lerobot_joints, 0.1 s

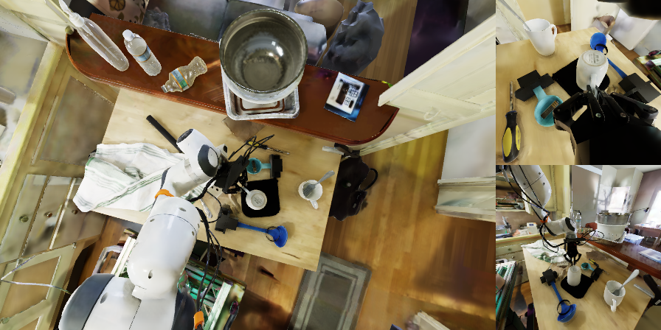R joints -26 25 31 -122 -59 105 -35, 486 -123 69, -21 -70 -68, -97 24 5, 12. Camera 486 -137 989, 10 5 -99, 42 -91 0
{"j1.pos": -25.5, "j2.pos": 25.1, "j3.pos": 31.5, "j4.pos": -121.9, "j5.pos": -58.9, "j6.pos": 105.1, "j7.pos": -34.5, "grip.pos": 14}

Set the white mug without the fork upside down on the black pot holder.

{"j1.pos": -24.5, "j2.pos": 24.9, "j3.pos": 30.5, "j4.pos": -121.1, "j5.pos": -61.2, "j6.pos": 103.2, "j7.pos": -32.1, "grip.pos": 0}
